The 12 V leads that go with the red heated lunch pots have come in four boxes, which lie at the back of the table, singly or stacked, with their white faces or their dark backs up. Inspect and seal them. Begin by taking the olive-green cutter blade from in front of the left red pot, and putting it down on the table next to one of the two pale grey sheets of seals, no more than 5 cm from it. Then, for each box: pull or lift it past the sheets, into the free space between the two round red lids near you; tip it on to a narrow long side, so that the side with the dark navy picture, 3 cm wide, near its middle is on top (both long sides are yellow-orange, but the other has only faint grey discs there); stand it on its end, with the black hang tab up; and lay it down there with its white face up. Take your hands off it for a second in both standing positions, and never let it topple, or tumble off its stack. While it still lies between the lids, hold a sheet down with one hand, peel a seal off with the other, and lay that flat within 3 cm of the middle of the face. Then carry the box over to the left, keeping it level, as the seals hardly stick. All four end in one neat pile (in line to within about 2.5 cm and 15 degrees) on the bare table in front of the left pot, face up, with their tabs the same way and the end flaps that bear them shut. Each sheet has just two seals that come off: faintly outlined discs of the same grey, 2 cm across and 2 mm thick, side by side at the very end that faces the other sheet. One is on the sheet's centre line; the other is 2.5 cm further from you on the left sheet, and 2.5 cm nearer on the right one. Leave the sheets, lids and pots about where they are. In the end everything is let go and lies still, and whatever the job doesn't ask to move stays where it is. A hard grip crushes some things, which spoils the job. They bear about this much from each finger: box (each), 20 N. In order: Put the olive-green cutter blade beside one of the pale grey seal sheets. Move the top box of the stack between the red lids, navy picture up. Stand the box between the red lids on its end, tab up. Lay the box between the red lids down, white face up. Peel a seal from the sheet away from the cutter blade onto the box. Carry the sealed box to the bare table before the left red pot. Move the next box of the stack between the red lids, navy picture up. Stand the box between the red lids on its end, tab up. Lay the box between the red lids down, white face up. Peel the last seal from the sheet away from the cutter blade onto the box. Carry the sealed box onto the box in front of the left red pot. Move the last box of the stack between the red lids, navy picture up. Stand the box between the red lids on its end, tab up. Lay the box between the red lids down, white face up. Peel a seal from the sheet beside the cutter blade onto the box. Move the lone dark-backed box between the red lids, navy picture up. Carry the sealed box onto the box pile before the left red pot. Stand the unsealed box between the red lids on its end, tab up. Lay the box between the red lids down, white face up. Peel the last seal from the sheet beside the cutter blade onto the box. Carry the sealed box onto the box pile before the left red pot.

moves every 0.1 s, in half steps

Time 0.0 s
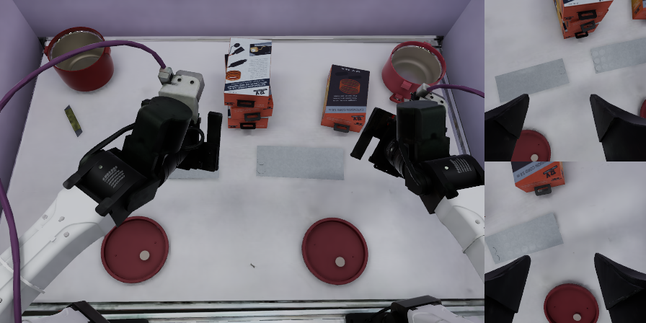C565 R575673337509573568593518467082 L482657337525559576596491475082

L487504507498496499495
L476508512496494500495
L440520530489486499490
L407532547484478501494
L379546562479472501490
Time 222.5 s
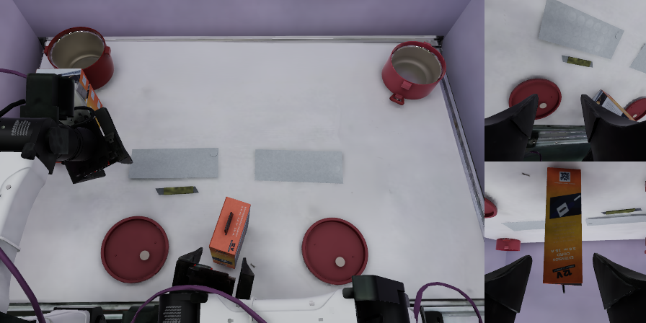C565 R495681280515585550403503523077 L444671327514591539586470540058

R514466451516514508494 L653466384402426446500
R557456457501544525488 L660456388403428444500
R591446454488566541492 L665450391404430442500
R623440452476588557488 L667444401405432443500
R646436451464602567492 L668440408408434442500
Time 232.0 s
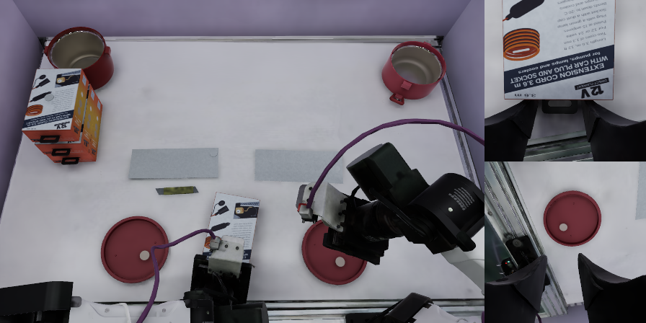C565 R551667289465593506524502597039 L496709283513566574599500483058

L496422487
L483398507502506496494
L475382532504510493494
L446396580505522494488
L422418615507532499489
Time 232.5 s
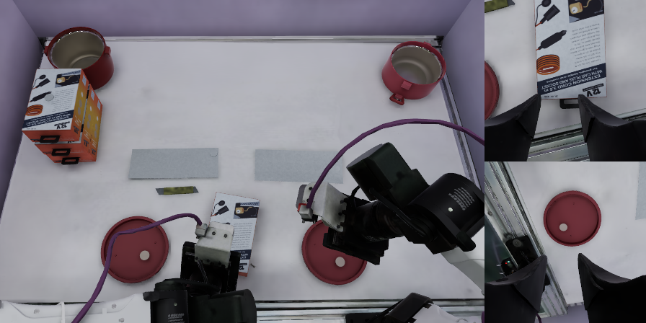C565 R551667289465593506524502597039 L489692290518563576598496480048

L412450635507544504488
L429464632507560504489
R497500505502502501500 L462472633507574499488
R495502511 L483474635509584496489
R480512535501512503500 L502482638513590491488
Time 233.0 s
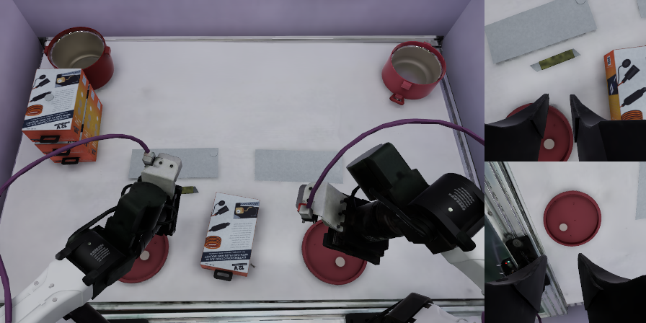C565 R551667290465593506524502597039 L465691318523565572595501469028

R468522560503520504500 L514482641516592486490
R443536595502534505500 L529468651525590477489
R428546620504542506500 L535448666534586472494
R411548636507548508500 L541450646539574472500
R402546645511552510500 L542458620537562476500
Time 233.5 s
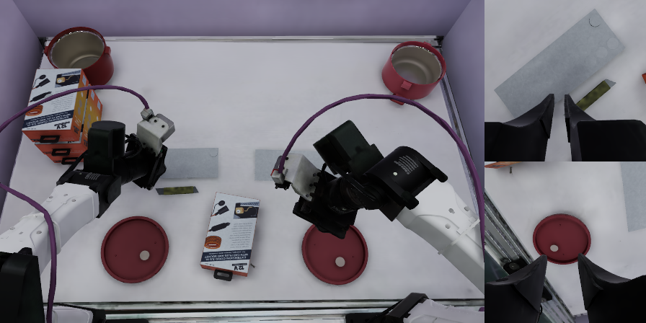C565 R541675304467594509540505592039 L461700343549566558579496438016

R392542647512554511500 L543476582531548478500
R385542648513556513500 L543488562527534482500
R374544643513556513500 L536492549524524483500
R369546640512556513500 L532488543522518484500
R363544639510556512500 L529486535520516483500
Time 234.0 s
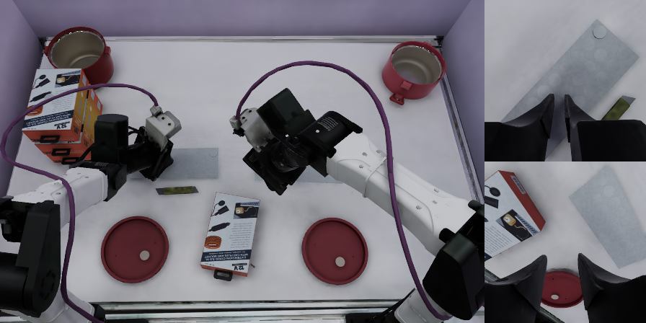C565 R519685329469592522564504576039 L464706351557561555571498429016

R358544639510556512500 L527490527517514484500
R360546631509554509500 L525492517514514485500
R364548619507554508500 L521496508512514486500
R392548593504546504500 L517496497509514487500
R424552567502538501500 L513496491507514486500
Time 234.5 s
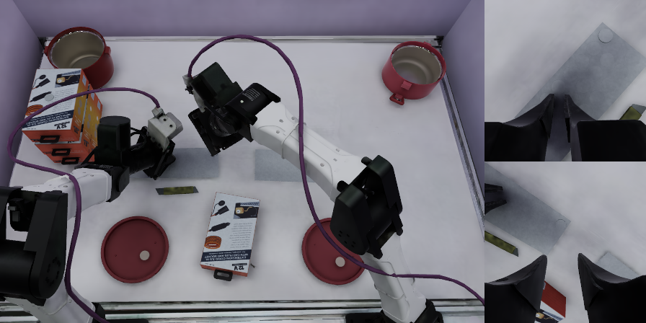C565 R490693353469588535582505557039 L464709353558558557570501428016

R468562537497526496500 L509502487505512487500
R489568526496518494500 L505508480503510486500
R502558514496512494500 L501514476499510488500
R503546513500510496500 L498520472498510490500
R503528513502508496500 L497522470494508490500
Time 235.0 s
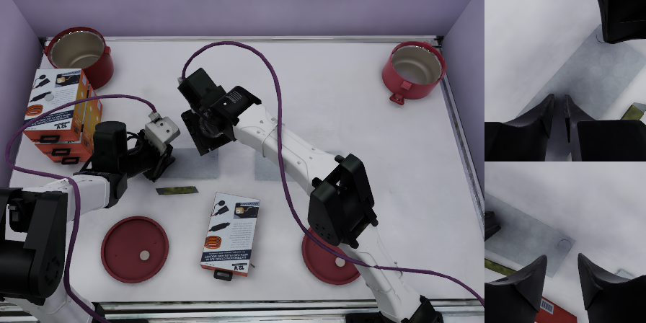C565 R486701356474590535586505551039 L464708353561553559568503427016

R503516513503506499500 L498524468493508492500
R503516513503506499500 L499524470489506495500
R503516513 L499526470488506494500
R503516513 L499526470485506495500
R503516513 L499526470485506495500
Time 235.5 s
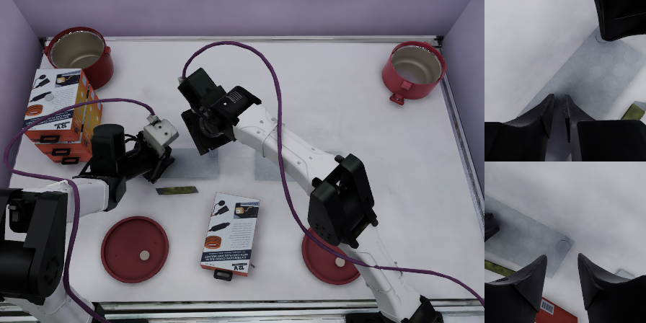C565 R486701356474590536586505550039 L464708352562551560568504427016

R502516510 L499526470485506495500
R503516508 L499526470485506495500
R504516504 L501526471485506495500
R506514501 L503524472486504497500
R505510498 L505522478487502498500
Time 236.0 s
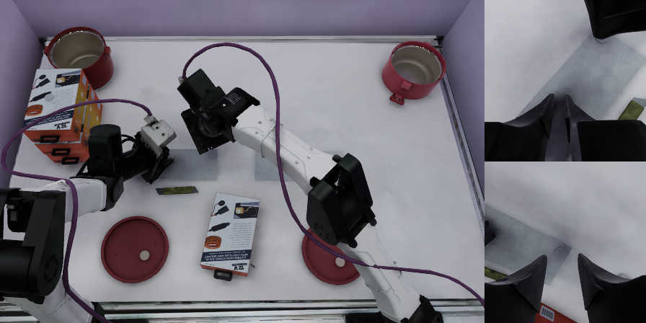C565 R486703357474589538587504549039 L463708352564550559567503425016

R505506498 L505522478487502500500
R505502498 L505522478487502498500
L505522478487502500500
L505522478487502500500
L505522478487502500500
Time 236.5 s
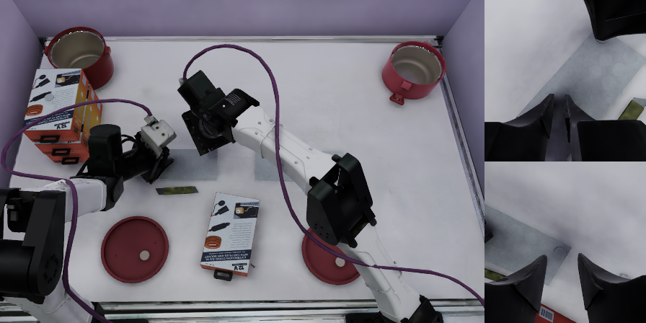C565 R486704357475589537587504549039 L463708352564550559567503425016

L505522478487502500500
L505522478487502500500
R498500499 L505522478487502498500
R496504498 L505522478487502498500
R493514496 L505522478487502500500
R489524495 L505522478487502500500
R492532494 L505522478487502500500
R493532492 L505522478487502500500
R492522494 L505522478487502500500
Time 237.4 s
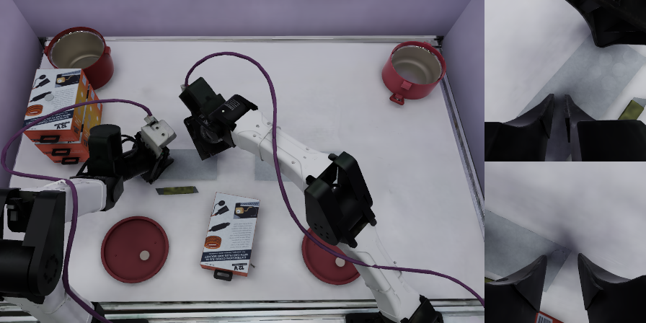C565 R487709356477590536587504548039 L463708352564550559566503425016

R491510495 L505522478487502500500
R490504497 L505522478487502498500
R491510495 L505522478487502500500
R492512494 L505522478487502500500
R495516493 L505522478487502500500
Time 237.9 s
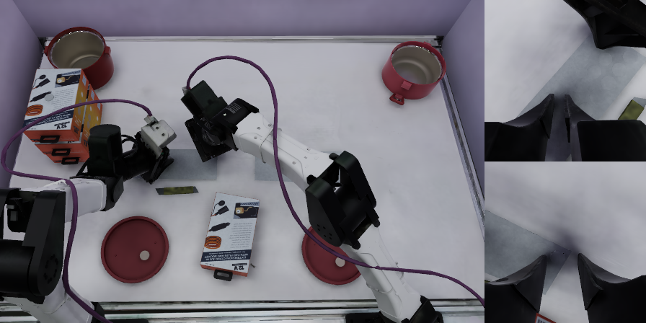C565 R487710356475590537587504548039 L463708352564550559566503425016

R496520491 L505522478487502498500
R496520491 L505522478487502498500
R496520491 L505522478487502500500
R496520491 L505522478487502500500
R496520491 L505522478487502498500
R496520491 L505522478487502498500
R496520491 L505522478487502500500
R496520491 L505522478487502500500
R496520491 L505522478487502500500
R496520491499498497494 L505522478487502498500
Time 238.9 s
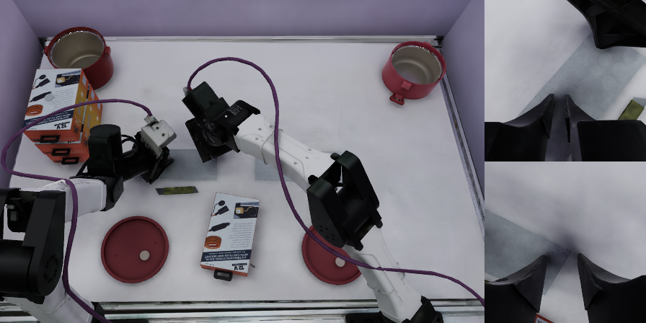C565 R487710356474589538587504548039 L463708352564550559566503425016

R496520491499498497494 L505522478487502498500
R496520491499498497488 L505522478487502500500
R500520491497498496488 L505522478487500500500
R502520492497498496488 L505522478487500500500
R504520493496498496488 L505522478487500500500
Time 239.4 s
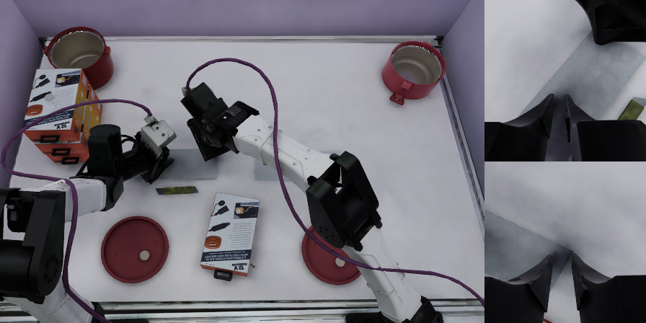C565 R487710356474588539588504548022 L463708352564550559566503425016

R501520489495498497488 L505522478487500500500
R499522488495498497491 L505522478487500500500
R497522487495496497494 L505522478487500500500
R497520487495496497494 L505522478487500500500
R497516487495496497494 L505522478487500500500
R496512489495496497504 L505522478487500500500
R495504493495498497500 L505522478487500500500
R494494495 L505522478487500500500
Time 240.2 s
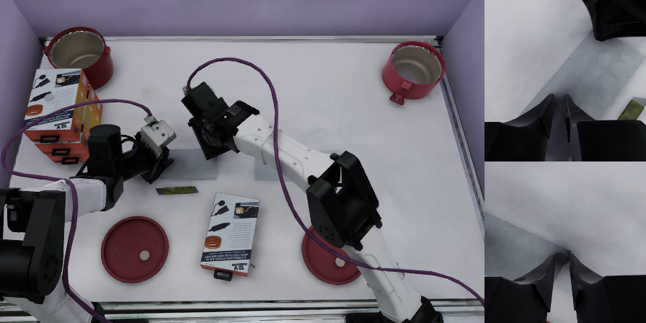C565 R487710356475588539588503548018 L463708352564550559566503425016

R494484495 L505522478487500500500
R494474495 L505522478487500500500
R496460491 L505522478487500500500
R498444490 L505522478487500500500
R496444489 L505522478487500500500
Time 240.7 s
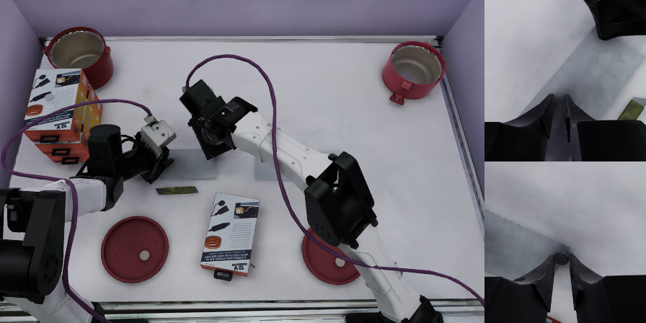C565 R488709355478591536588502548018 L463708352564550559566503425016

R492442494502498505500 L505522478487500500500
R490448497504498506500 L505522478487500500500
R487448500505498507500 L505522478487500500500
R485446504507498508500 L505522478487500500500
R485446504507498508500 L505522478487500500500
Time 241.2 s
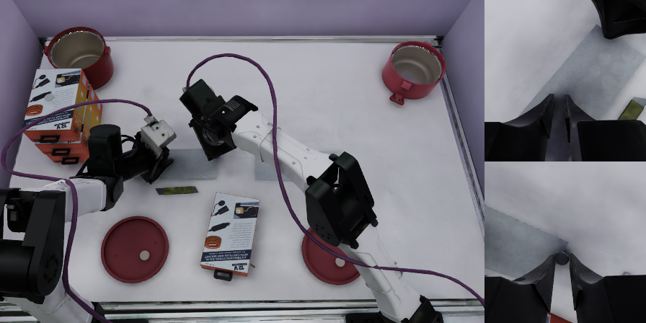C565 R489709354480591535588501548018 L463708352564550559566503425016

R483446503506498510500 L505522478487500500500
R483446503506498510500 L505522478487500500500
R485450504506498510500 L505522478487500500500
R487456503507498508500 L505522478487500500500
R492464503506498505500 L505522478487500500500
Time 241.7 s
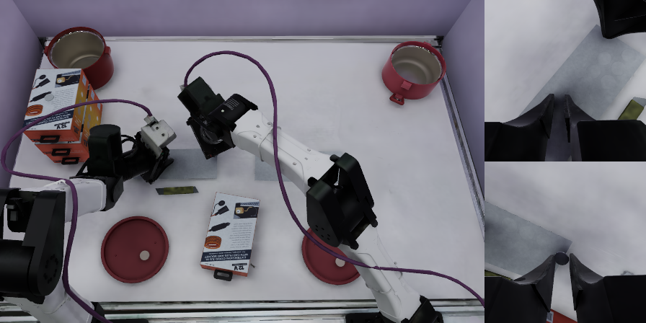C565 R487706355477591536587503548018 L463708352564550559566503425016

R496468504504500504500 L505522478487500500500
R498476504 L505522478487500500500
R501488503 L505522478487500500500
L505522478487500500500
R504508500 L505522478487500500500
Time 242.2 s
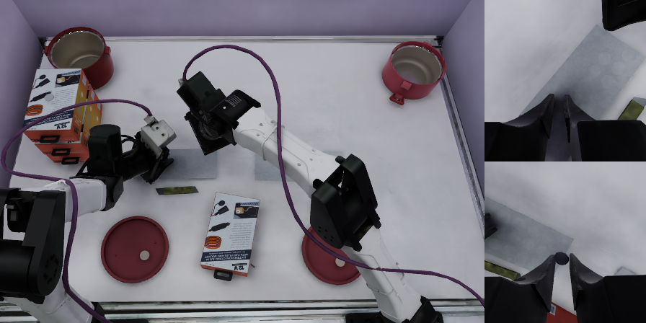C565 R486701355475589538587504549018 L463708352564550559566503425016

R504510500 L505522478487500500500
R503510499 L505522478487500500500
R503508499 L505522478487500500500
R503508499 L505522478487500500500
R503508499 L505522478487500500500
R502508501 L505522478487500500500
R502508501 L505522478487500500500
R502508501 L505522478487500500500
R502508501 L505522478487500500500
R502508501 L505522478487500500500
R502508501 L505522478487500500500
R504492496 L506518483487500500500
R508476493 L508514488487502500500
R514454476500498500500 L513504500487500500500
R519430463502494501500 L521496513487500500500
R524416427504488502500 L521484515487500498500
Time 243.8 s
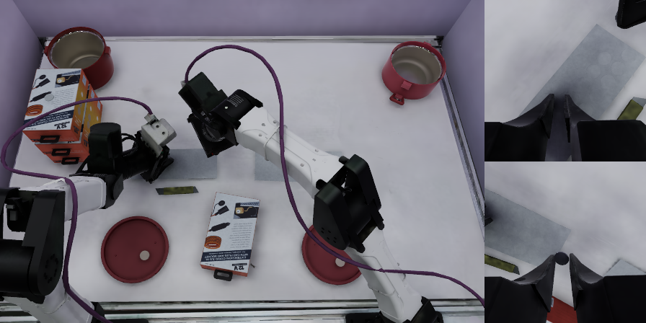C565 R489699352477590536587503549018 L463708352564551557566501425016

R525408396505482503500 L517476520489500499500
R525422367505474503500 L517454515
R518440359507468504500 L517434515
R517468361507466504500 L517430506503498499500
R519492364508468502500 L515426496507496499500
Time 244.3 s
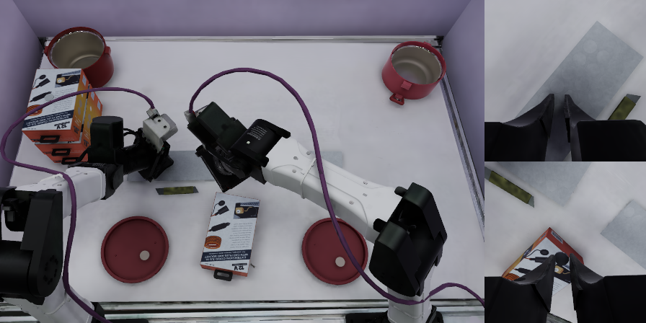C565 R497687325473591532579502561018 L463708350562559552567494426016

R518512377508470502500 L516416468512490499509
R515524386507472504500 L515412440513484500509
R506520422508480506500 L515412404511478501512
R499516453508486506500 L511408394511472501506
R491504487508492506500 L508410392509468500509
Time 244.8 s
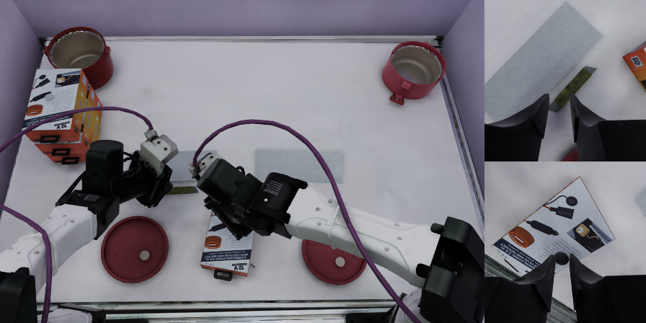C565 R501690305470591528571502571018 L464701333556562555572496431029

R489502499506496505500 L501418386506464501506
R492500503505496503500 L499428383502462501509
R495502502505496503500 L496438375499462502506
R497502501505496503500 L491448381495460502505
R497502501504496500500 L484458389493460501500
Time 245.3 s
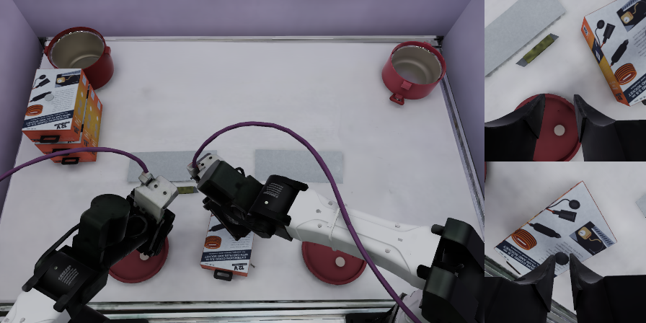C565 R500691305467590529570502571018 L466689305546563563581500441040

L478472424493462501500
L480470456498466499500
L486462493505470494500
L496454512512476490500
L507444521517484484500
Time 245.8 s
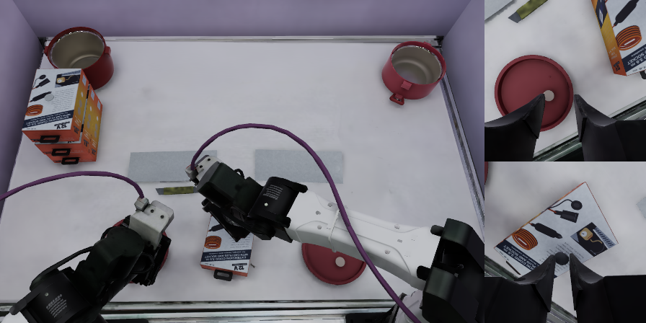C565 R500691305467590529569502573018 L461692293532572562587503452040

L516440526518490482500
L520438526519492480500
L522438527519494480500
L522440527518496482500
L520452522514498485500
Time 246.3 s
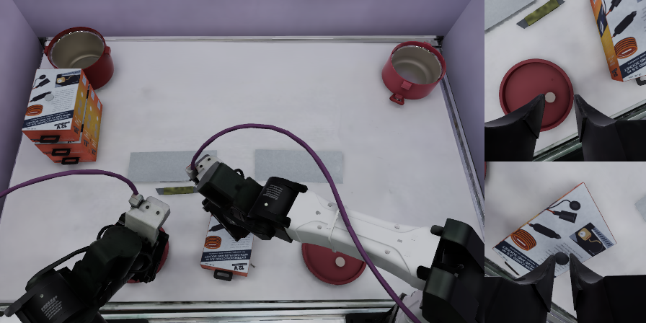C565 R500691305467590530569501573018 L462688295532568566589501455040

L515470514510500489500
L508488506505500494500
L504498502
hold
L501504498
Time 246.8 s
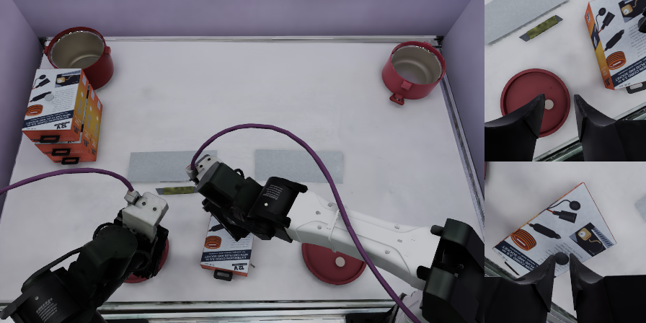C565 R500691305467590530569501573018 L463684297535564569590499455040

L499506497
L499506497
L498506499
L498506499
L498506499
L498504499
L498504499
L498504499
L498504499
L498504499
L498504499
L499504497
R493508496 L499504497
R488516494 L499504497
R480528490 L498504499
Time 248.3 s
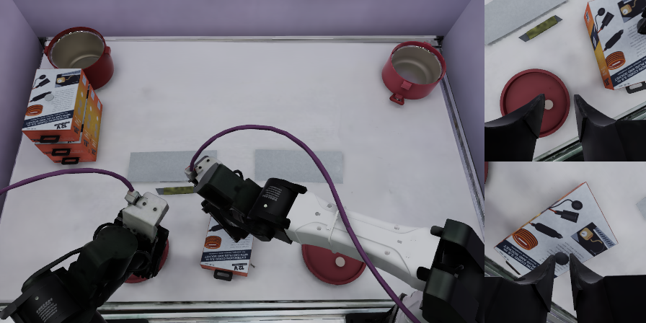C565 R499691304467590530568501573018 L464684297535564569589499455040

R477542493 L498506499
R481550497 L499506497
R488560501 L499504497
R496556503497506496500 L499504497
R498546504497504496500 L498506499
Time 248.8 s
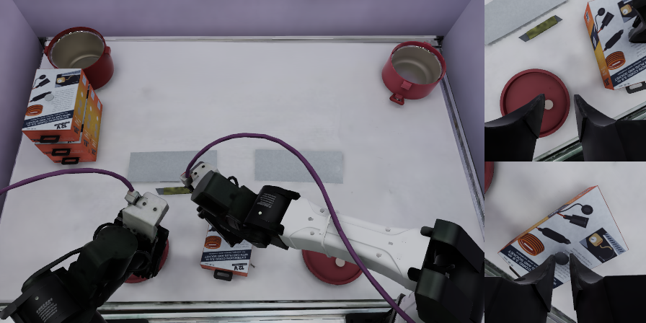C565 R497694303465589530567501574018 L464684297535564569589499455040

R496536503499504497508 L499506497
R496532503 L499504497
R499534502497504496514
R502534501497504496512
R503532499496502496509 L506502492
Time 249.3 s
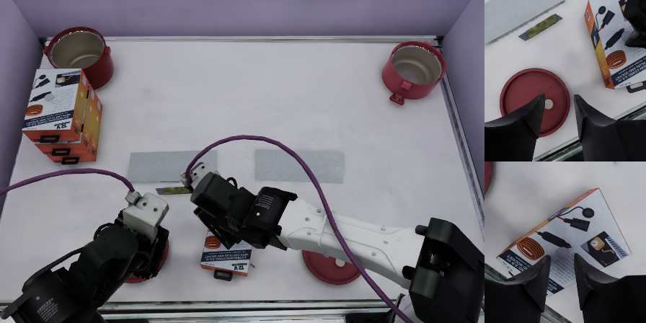C565 R497696304466589531568501573030 L463685297535564568589499455040

R503522499 L510502485499498502500
R499496502 L523506467499492502509
R499480502 L532508454499484502509
R504454504500502500500 L540512447500472500511
R510428507 L541514454502460501505
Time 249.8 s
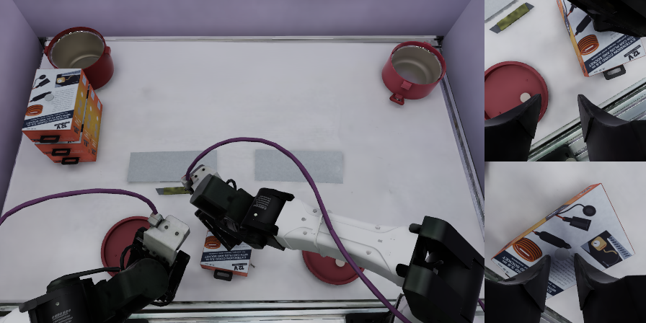C565 R497698303467590530568501573030 L472687287539566565586499449050

R538418517503508504510 L547510470505452498508
R566416529504512504510 L557498484511448492505
R611426538506518505514 L573492497513450484508
R642436547508522506507 L584494502514454480505
R659454544507522504511 L589498507514460480500
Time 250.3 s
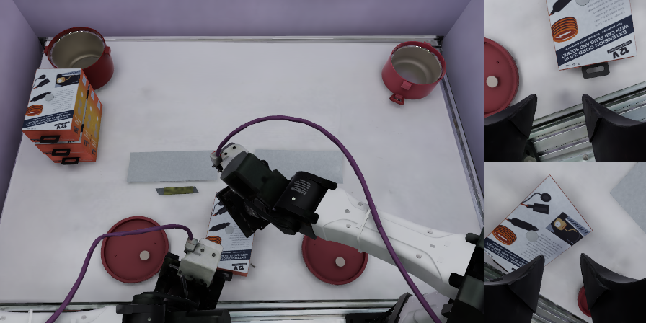C565 R512686310468587537577501564047 L483697279519569570594507467061

R655464543507518504507 L593500511513466479500
R647470541507516504511 L577492516513472479500
R642478538504512504507 L561484517512480481500
R634484536506510505508 L539474515511486483500
R629486534506508505500 L526470515511492488500
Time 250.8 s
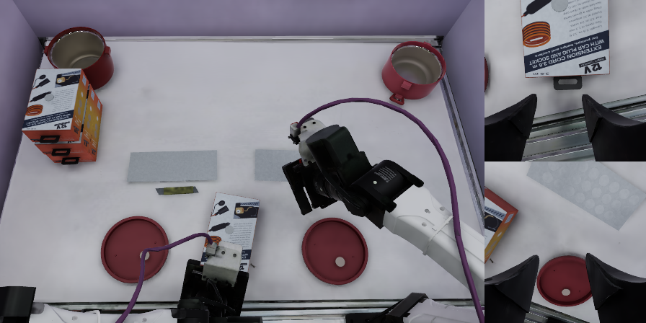C565 R543683321476585546589500546061 L493701279513568572598503479061

R601490526506502505500 L520470514512494490500
R574488522508498506500 L517472515511496492500
R534488513506490505500 L515472514510496494500
R507488504505486507500 L515472514510496494500
R494484499505486507500 L512474513509496496500
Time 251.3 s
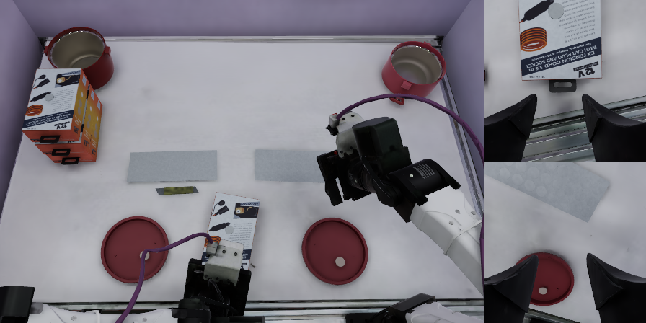C565 R556684325479585549592500540062 L495699279515566573598500480061

R494484499505488507500 L504484509507496499500
R495484497504490504500 L496494504
R495484497504490504500 L493502501
R496486498504492504500 L492504498
R498490499503496504500 L496504498
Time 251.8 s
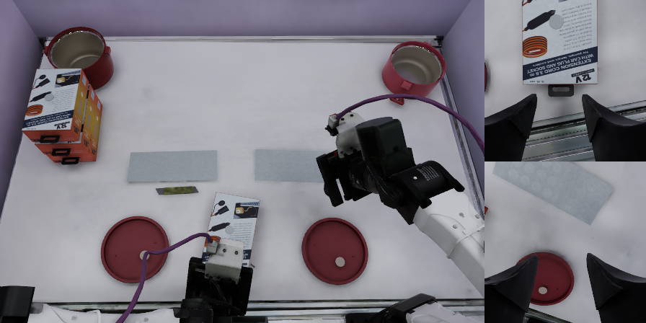C565 R555682324474583549589501545062 L495697281514563576598500482061

R500496500
hold
hold
hold
L502508496
L502518496501502498500
